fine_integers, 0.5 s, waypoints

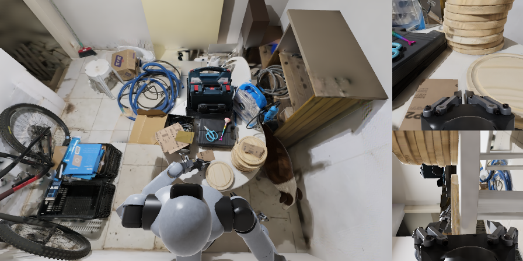R 107 -292 -5, 82 57 -3, -3 -2 -100, 89. L 320 -139 14, 29 -82 -50, -94 -33 0, 8. Camera 26 -18 1247, 41 -1 -91, 1 -100 2
10675,-29212,-507,-14690,7652,-7391,8899,32041,-13894,1404,18859,-13431,10903,775

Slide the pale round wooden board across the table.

10980,-28806,343,-14470,7786,-7621,6009,28959,-16096,1545,18229,-13954,10559,816
